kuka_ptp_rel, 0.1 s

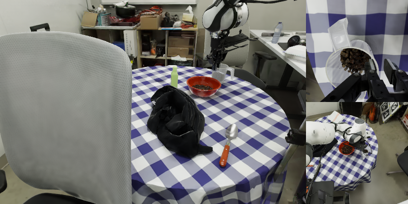R joints -39 69 -13 -64 9 133 -16, 497 -567 84, -6 -7 -100, 55 83 -9, 21. Camera 401 402 439, 37 -77 -52, -90 -43 -1

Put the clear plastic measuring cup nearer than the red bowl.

PTP_REL {A1 0.03, A2 -0.06, A3 0.00, A4 -0.21, A5 -0.04, A6 0.24, A7 -0.04}
GRIP(0.0)
